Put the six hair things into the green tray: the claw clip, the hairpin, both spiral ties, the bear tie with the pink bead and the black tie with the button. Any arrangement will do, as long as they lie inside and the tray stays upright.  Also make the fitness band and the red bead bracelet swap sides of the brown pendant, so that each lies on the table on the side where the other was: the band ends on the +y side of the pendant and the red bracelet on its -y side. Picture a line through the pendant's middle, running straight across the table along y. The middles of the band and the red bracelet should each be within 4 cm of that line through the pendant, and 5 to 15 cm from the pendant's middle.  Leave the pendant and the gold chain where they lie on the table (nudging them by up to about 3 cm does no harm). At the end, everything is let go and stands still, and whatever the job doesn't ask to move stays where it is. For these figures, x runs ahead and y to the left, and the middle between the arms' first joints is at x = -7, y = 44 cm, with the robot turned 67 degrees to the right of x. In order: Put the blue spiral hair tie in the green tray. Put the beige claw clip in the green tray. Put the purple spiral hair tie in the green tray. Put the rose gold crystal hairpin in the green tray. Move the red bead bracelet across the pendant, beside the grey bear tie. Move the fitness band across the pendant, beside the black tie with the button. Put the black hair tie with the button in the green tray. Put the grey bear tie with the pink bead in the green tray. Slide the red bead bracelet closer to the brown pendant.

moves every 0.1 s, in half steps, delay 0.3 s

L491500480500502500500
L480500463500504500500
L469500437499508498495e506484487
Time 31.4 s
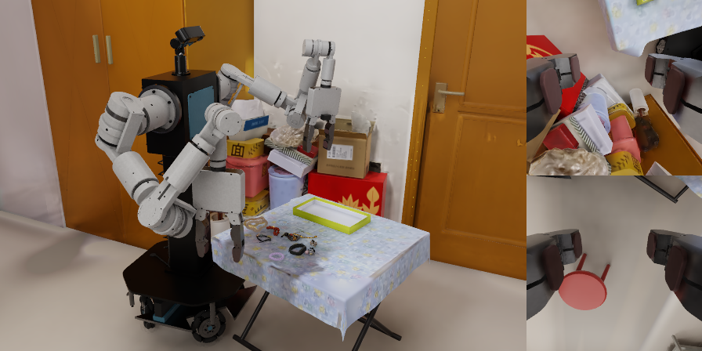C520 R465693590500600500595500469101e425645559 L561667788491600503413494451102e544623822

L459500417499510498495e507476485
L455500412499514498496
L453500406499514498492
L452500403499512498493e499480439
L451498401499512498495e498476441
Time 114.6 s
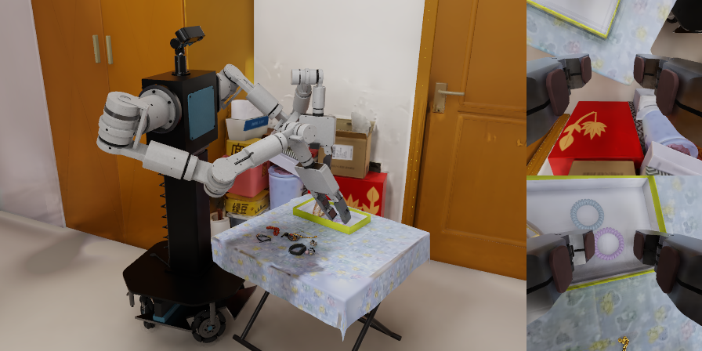C520 R576713700548586518556486419067e466639627 L557693764500600500407500537071e538641816

hold
hold
hold
hold
hold
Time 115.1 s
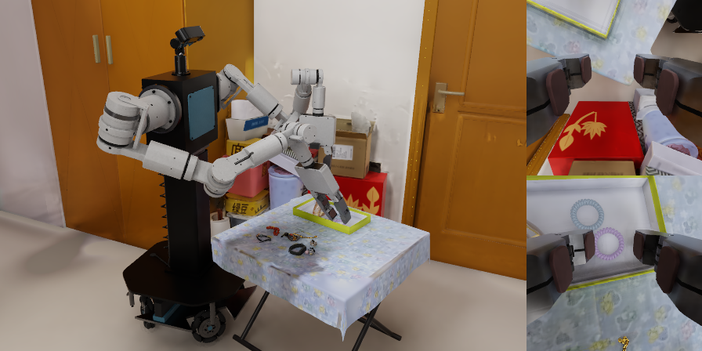C520 R576713700548586518556486419067e466639627 L557693764500600500407500537071e538641816

hold
hold
hold
hold
hold
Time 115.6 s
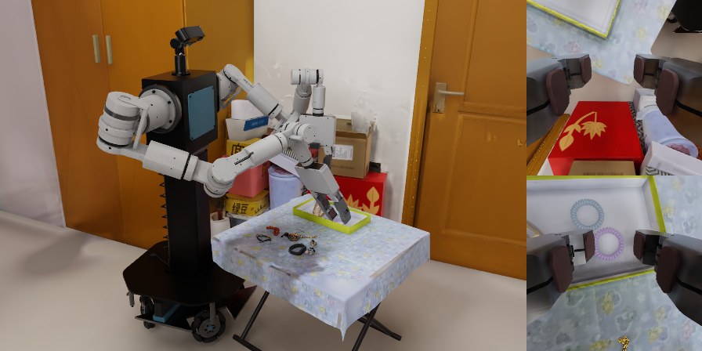C520 R576713700548586518556486419067e466639627 L557693764500600500407500537071e538641816

hold
hold
hold
hold
hold
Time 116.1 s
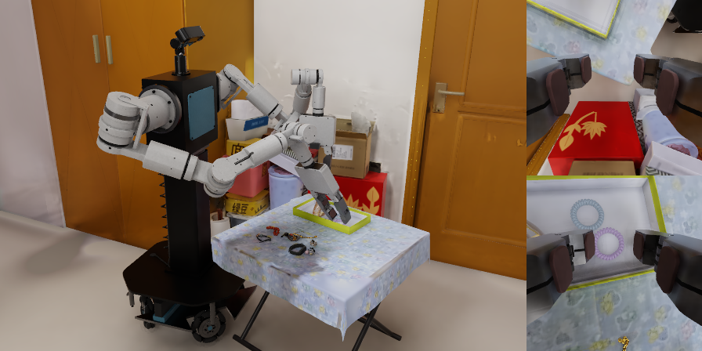C520 R576713700548586518556486419067e466639627 L557693764500600500407500537071e538641816

hold
hold
hold
hold
hold
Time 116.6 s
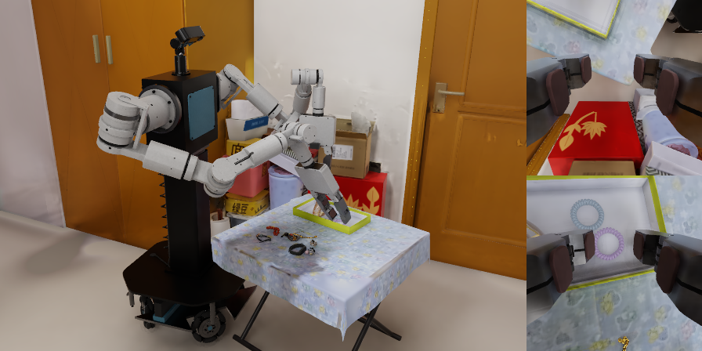C520 R576713700548586518556486419067e466639627 L557693764500600500407500537071e538641816

hold
hold
hold
hold
hold
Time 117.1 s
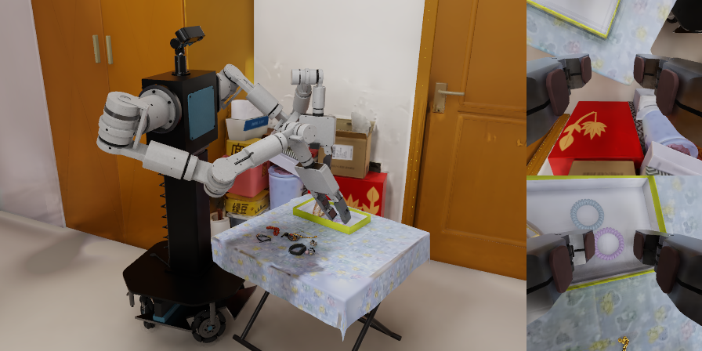C520 R576713700548586518556486419067e466639627 L557693764500600500407500537071e538641816

hold
R499482498
R499466496501502502500
R485454476503510508500
R474444458502516512500
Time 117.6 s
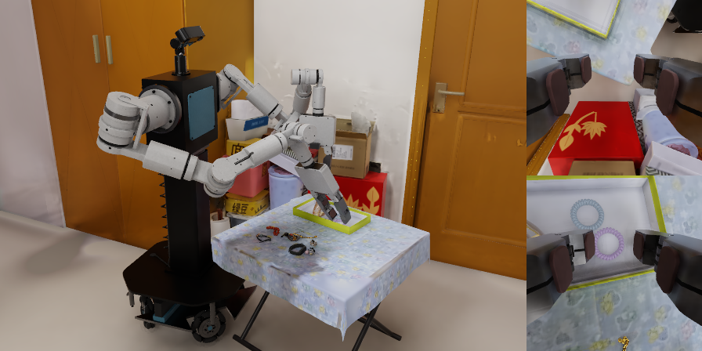C520 R576713700548586518556485419067e466638626 L557693764500600500407500537071e538641816

R464456441504520516500
R451476424503526520500
R450490422501528521496
R450496422501528521495
R450500422501530521500
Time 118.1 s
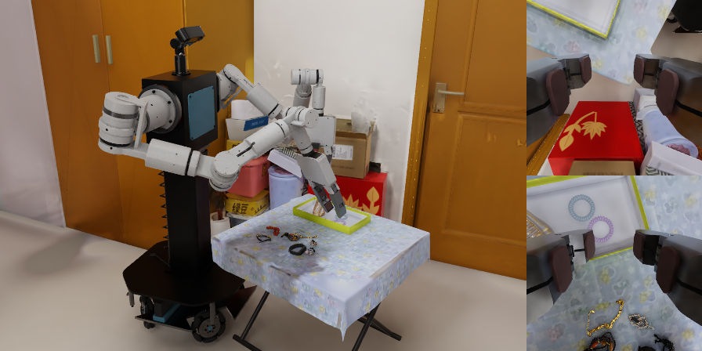C520 R568702689540591514546493411067e469632623 L557693764500600500407500537071e538641816

R447504424499530520500
R449520429498528518500
R454536432500526517500
R473542455500516511500
R489544481499508504500
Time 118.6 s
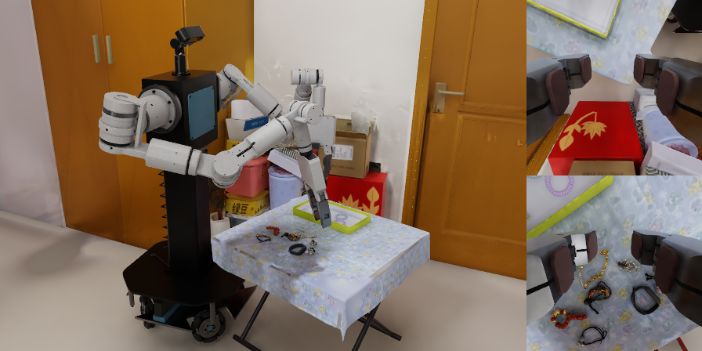C520 R554703668524597505520500402060e469631619 L557693764500600500407500537071e538641816

R494526494
R497508499
hold
hold
hold
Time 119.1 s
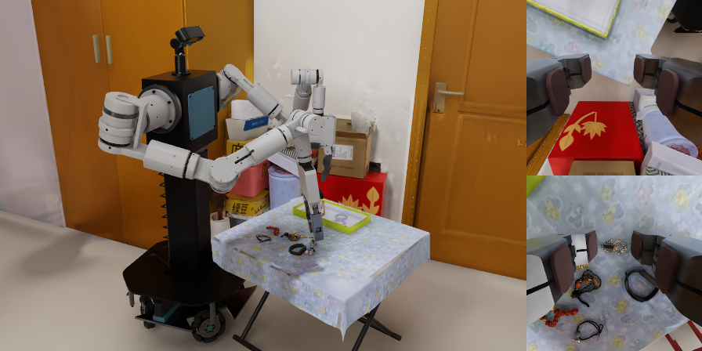C520 R548711660517598502509501400060e468634616 L557693764500600500407500537071e538641816

hold
hold
hold
hold
hold
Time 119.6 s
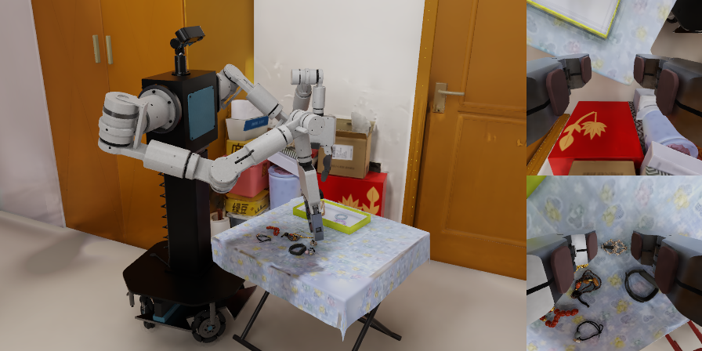C520 R548711660517598502509501400059e468634616 L557693764500600500407500537071e538641816

hold
hold
hold
hold
hold
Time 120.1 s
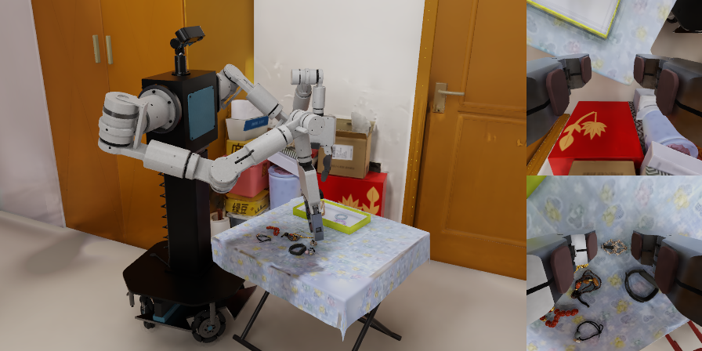C520 R548711660517598502509501400059e468634616 L557693764500600500407500537071e538641816

hold
hold
hold
hold
hold
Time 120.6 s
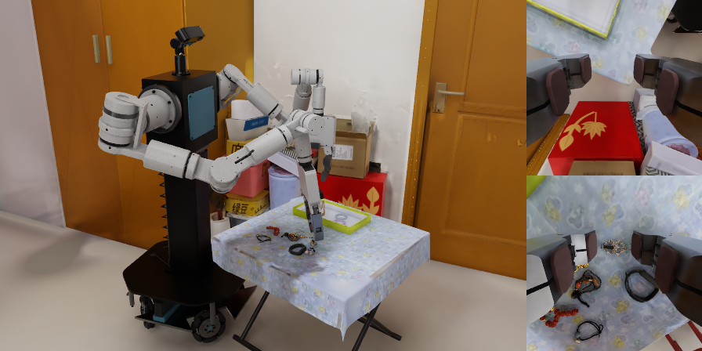C520 R548711660517598502509501400059e468634616 L557693764500600500407500537071e538641816

hold
hold
hold
hold
hold
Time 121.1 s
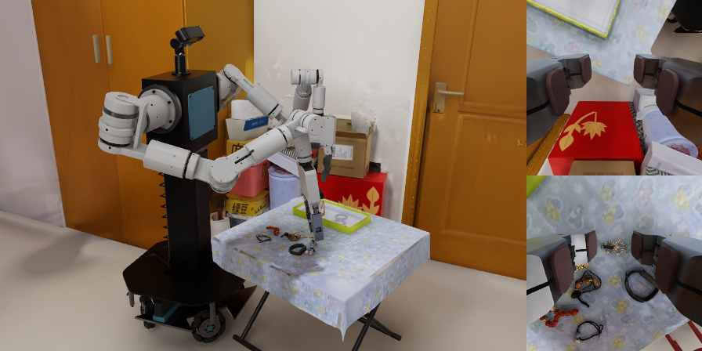C520 R548711660517598502509501400059e468634616 L557693764500600500407500537071e538641816

hold
hold
hold
hold
hold
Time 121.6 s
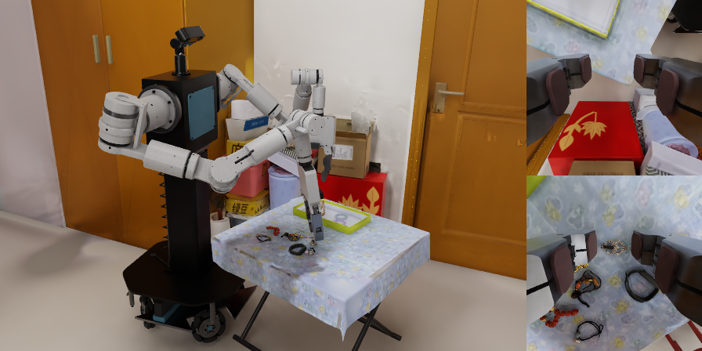C520 R548711660517598502509501400059e468634616 L557693764500600500407500537071e538641816

hold
hold
hold
hold
hold
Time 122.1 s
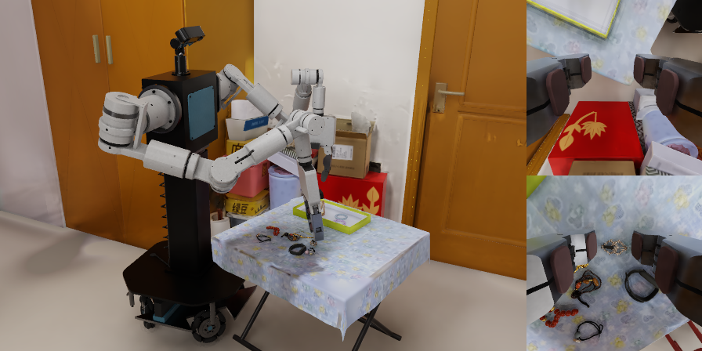C520 R548711660517598502509501400059e468634616 L557693764500600500407500537071e538641816

hold
hold
hold
hold
hold
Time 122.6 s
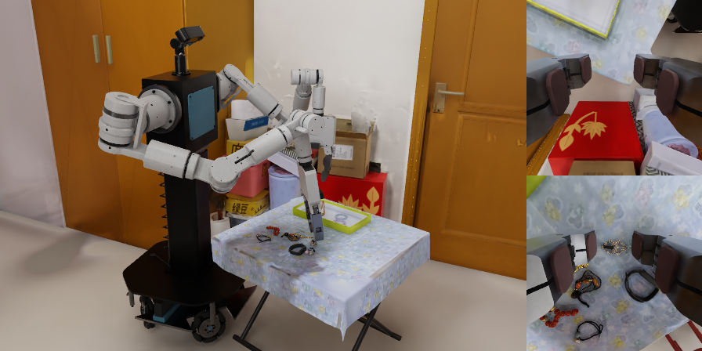C520 R548711660517598502509501400059e468634616 L557693764500600500407500537071e538641816

hold
hold
hold
hold
hold
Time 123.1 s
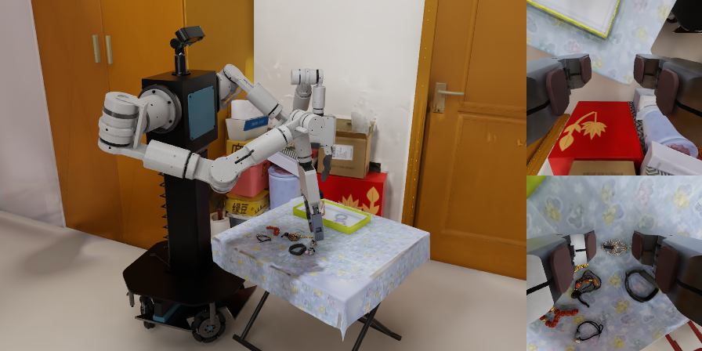C520 R548711660517598502509501400060e468634616 L557693764500600500407500537071e538641816

hold
hold
hold
hold
hold
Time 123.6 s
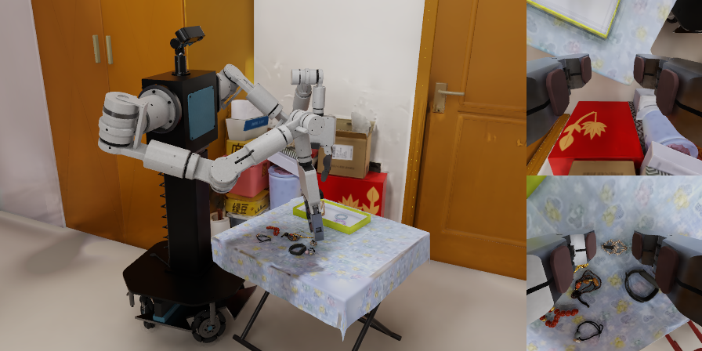C520 R548711660517598502509501400060e468634616 L557693764500600500407500537071e538641816

hold
hold
hold
hold
hold
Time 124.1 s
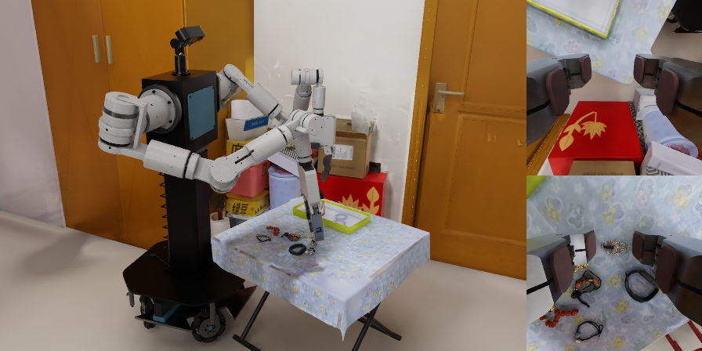C520 R548711660517598502509501400061e468634616 L557693764500600500407500537071e538641816

hold
hold
hold
hold
hold
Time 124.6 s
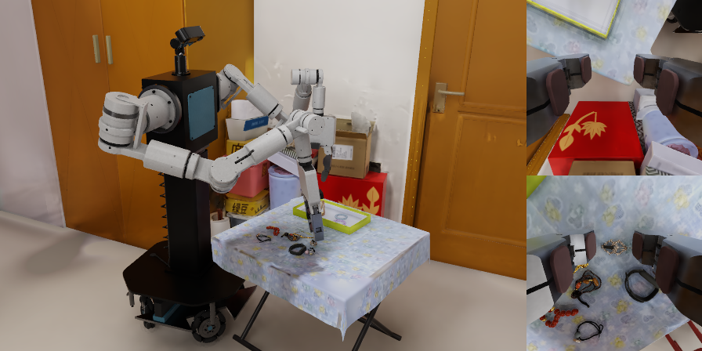C520 R548711660517598502509501400061e468634616 L557693764500600500407500537071e538641816

hold
hold
hold
hold
hold
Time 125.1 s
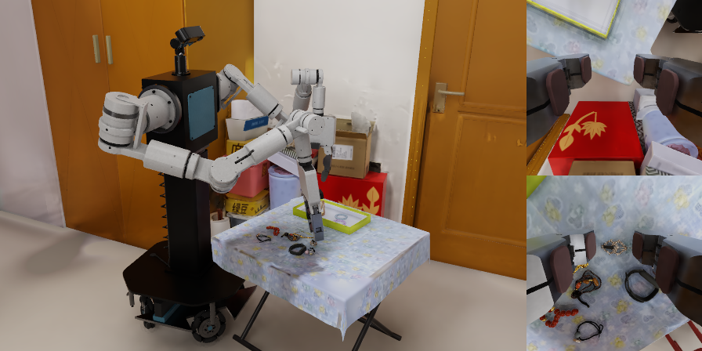C520 R548711660517598502509501400061e468634616 L557693764500600500407500537071e538641816

hold
hold
hold
hold
hold
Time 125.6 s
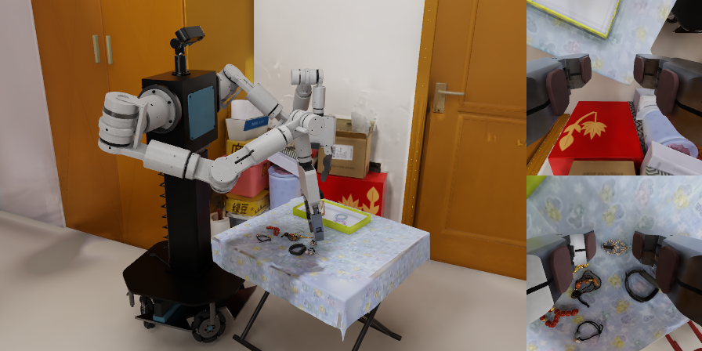C520 R548711660517598502509501400061e468634616 L557693764500600500407500537071e538641816

hold
hold
hold
hold
hold
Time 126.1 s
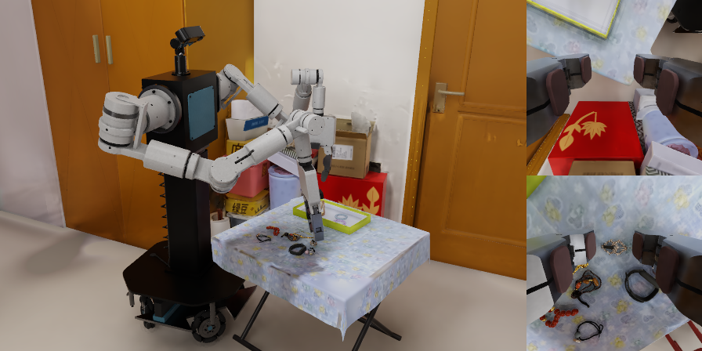C520 R548711660517598502509501400062e468634616 L557693764500600500407500537071e538641816

hold
hold
hold
hold
hold
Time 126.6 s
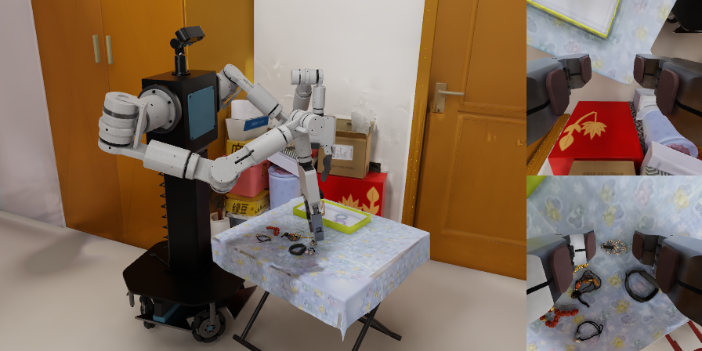C520 R548711660517598502509501400062e468634616 L557693764500600500407500537071e538641816

hold
hold
hold
hold
hold
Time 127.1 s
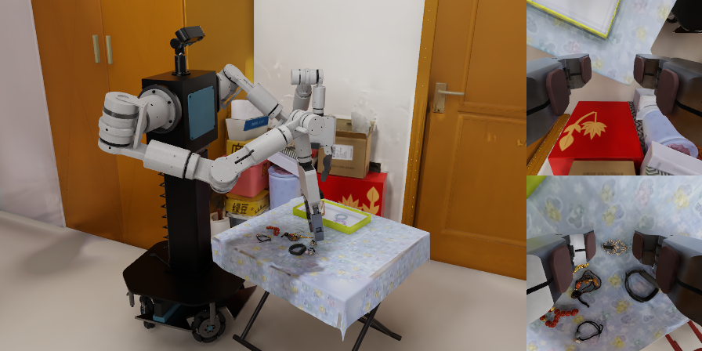C520 R548711660517598502509501400062e468634616 L557693764500600500407500537071e538641816

hold
hold
R502500499500500500467
R503502497499500498467
R503504497
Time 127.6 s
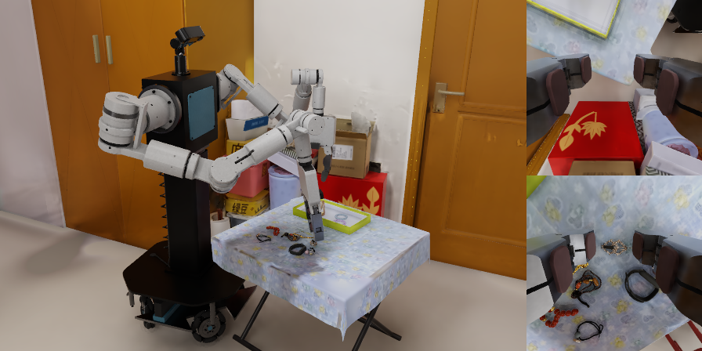C520 R548711660517598502509501400062e468634616 L557693764500600500407500537071e538641816

R502504499499502498505
R501504497501502496500
R503502497
R503504497e499498492
R502504499
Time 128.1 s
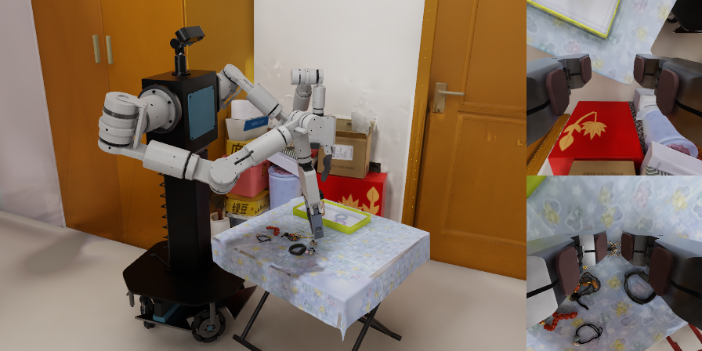C520 R549712660519598502508500400028e467635616 L557693764500600500407500537071e538641816

R501504497
R500504500
R500504500
R500504500
R499504498500500500505
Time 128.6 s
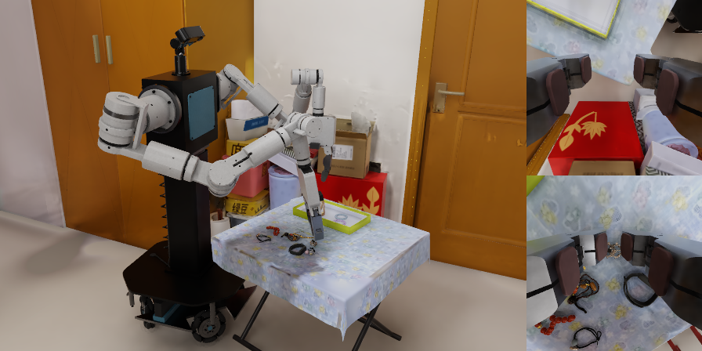C520 R550713659520598502508500400027e466636614 L557693764500600500407500537071e538641816

R500504500
R500506500
R500506500
R500504500
R500504500
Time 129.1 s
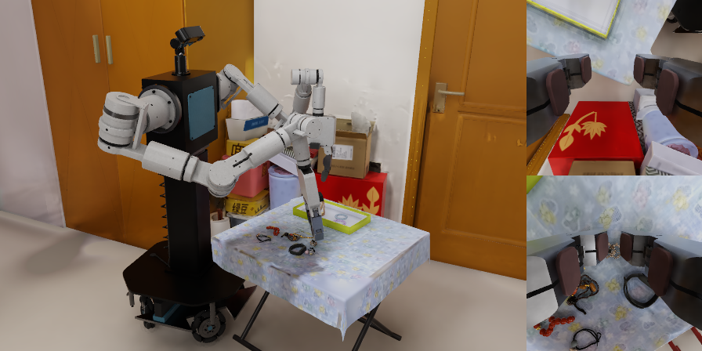C520 R550714659520598502508501400025e466637614 L557693764500600500407500537071e538641816

R500504500
R500504500
R502504499
R500506500500500500505
R500504500
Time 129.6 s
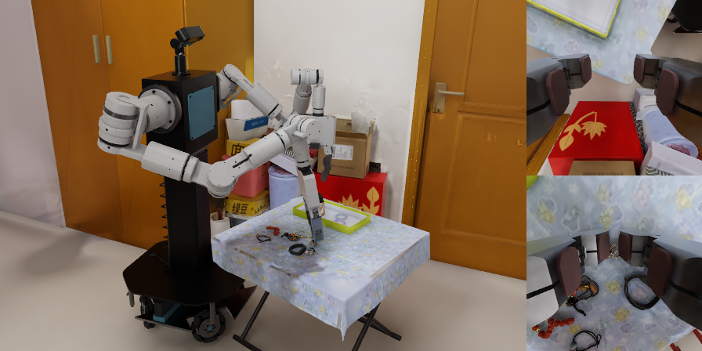C520 R549715659520598502508501400023e466637614 L557693764500600500407500537071e538641816

R500504500
R499504498
R499504498500500500505
R502504499
R500506500
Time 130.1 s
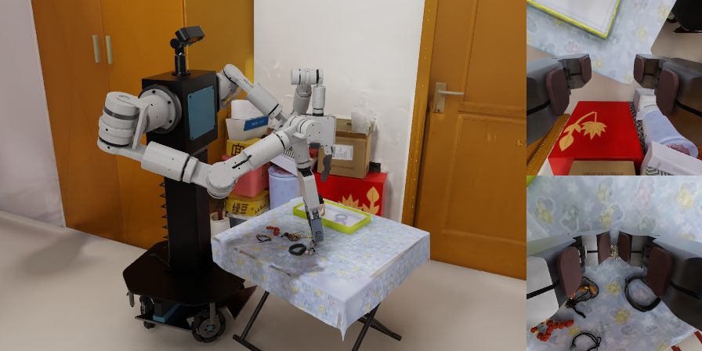C520 R550716659520598502508501400025e466638614 L557693764500600500407500537071e538641816

R500506500
hold
R500502500
R500504500
hold
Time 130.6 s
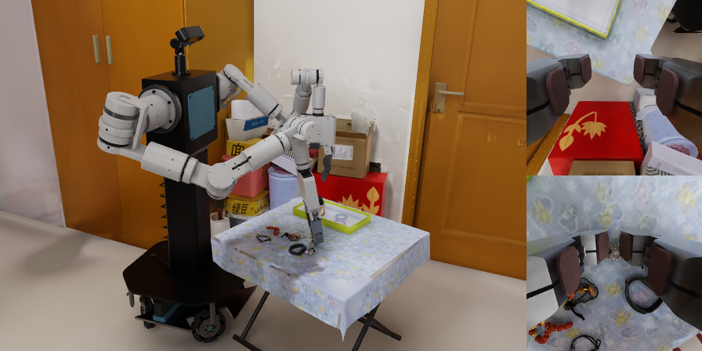C520 R550717659520598502508501400028e465639614 L557693764500600500407500537071e538641816

R499502498
R499502498
R502504499
hold
hold
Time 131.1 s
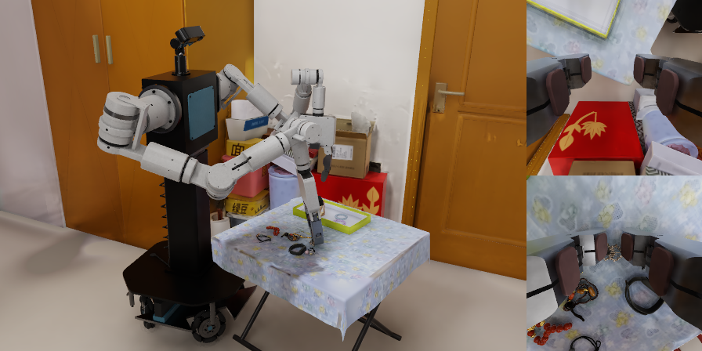C520 R550717659520598502508501400029e465639614 L557693764500600500407500537071e538641816

R500502500
R500504500
R500504500
R500500500
hold
R500500500
R500498500
R499496498
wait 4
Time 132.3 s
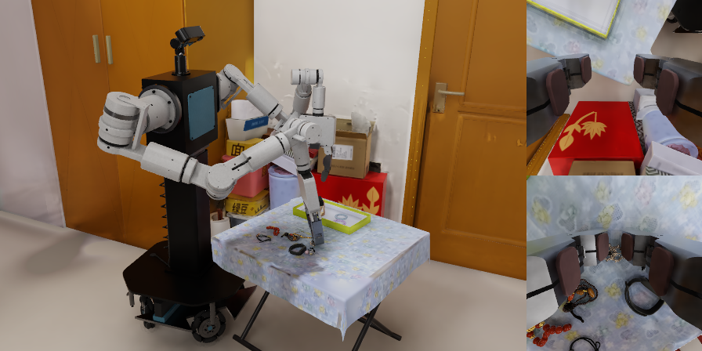C520 R550718659521598502508501400028e465639614 L557693764500600500407500537071e538641816

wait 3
R505502496500502500500
R510502492502506499500
R515500488503510501500
R520500484503512501500
R518498485502510499500
R517498483502510499500
R518498479503514501500
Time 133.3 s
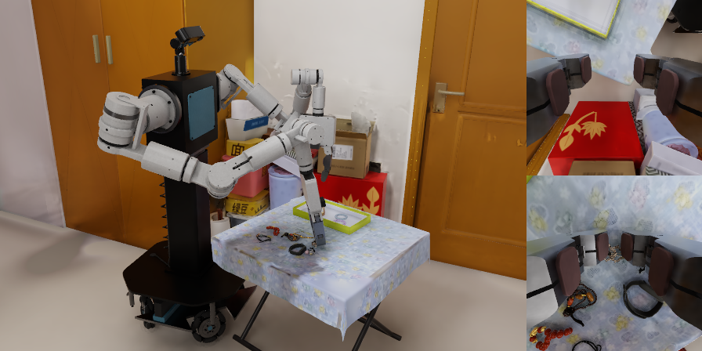C520 R552718658520598503503502400028e466638614 L557693764500600500407500537071e538641816

R513498484503510501500
R511500483503510501500
R513500476503514501500
R509498484501510502500
R506498483501510502500
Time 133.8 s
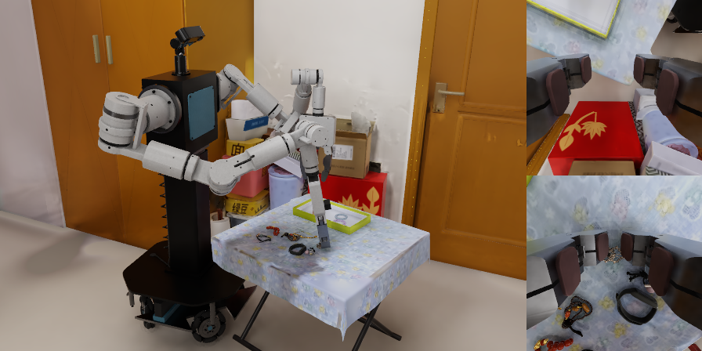C520 R556718653520598503492504400028e467635614 L557693764500600500407500537071e538641816

R508500476503514501500e503486484
R506502483503508501500e502490487
R504502477501508502500
R502502476503514501500
R502500482503510501500
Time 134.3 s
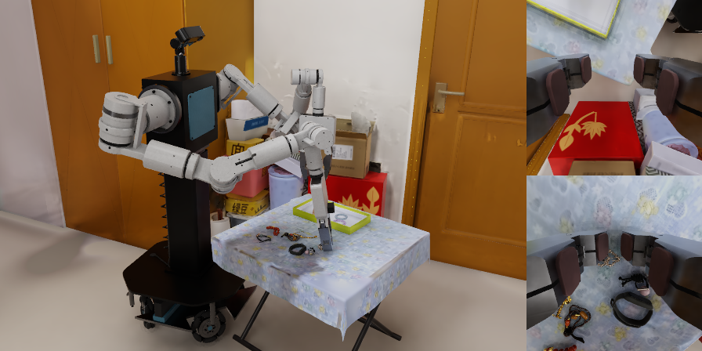C520 R558718648518598502481506402028e468632612 L557693764500600500407500537071e538641816

R499502481501508502500
R497502475501512502500
R499500479501510502500
R496500478501510502500
R493500475503512501500
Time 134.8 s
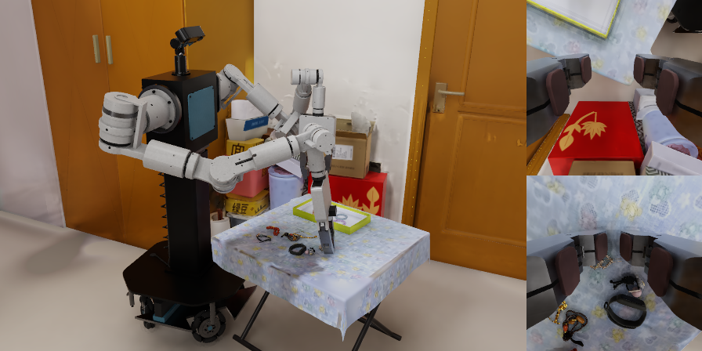C520 R559719643517598502472507404027e468631610 L557693764500600500407500537071e538641816

R494500477503510501500
R494500477501510504500
R489502476501512504500
R489500476501512502500
R487500475501510502500
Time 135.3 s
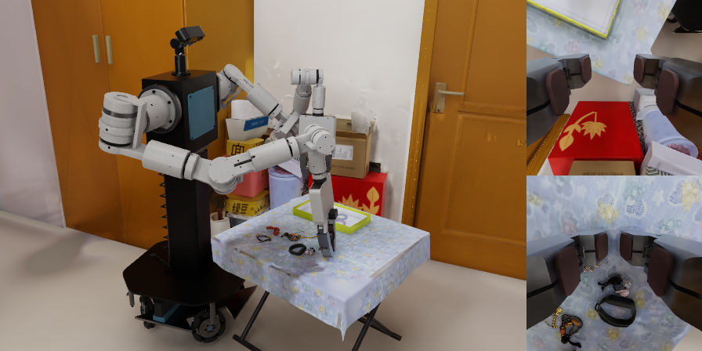C520 R557718636516599502462508408028e467631607 L557693764500600500407500537071e538641816

R487500477501510504500
R487502477501510504500
R492500484501506502500
R489502483501506502500
R484500480501508502500
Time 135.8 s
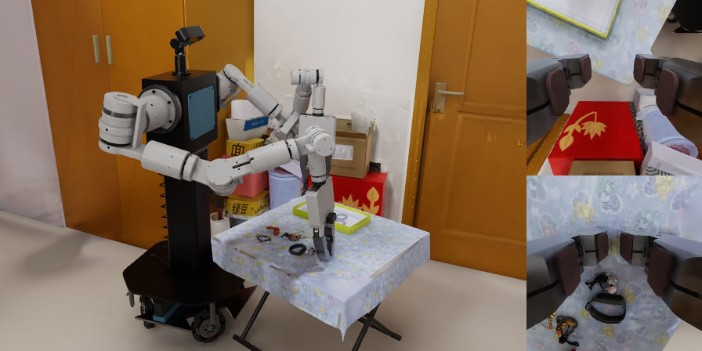C520 R554719630513599501453507412028e466632604 L557693764500600500407500537071e538641816

R484500478501510502500
R487502481501508502500
R486502480501506502500
R484502478501508502500
R482502479501510504500
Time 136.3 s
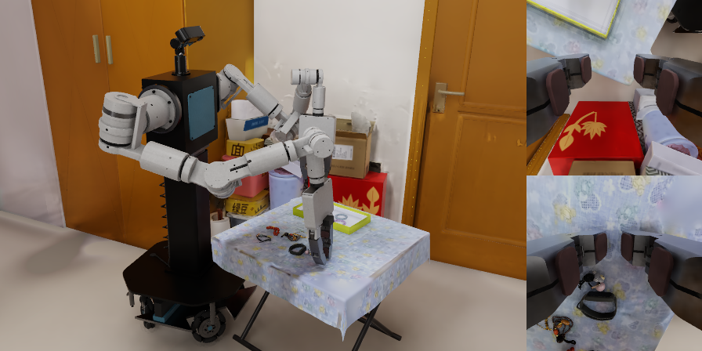C520 R551719625511599501446507416028e465633601 L557693764500600500407500537071e538641816

R482502479501508504500
R491500488
R491500486500504500500
R482500481501506502500
R480502480499508504500
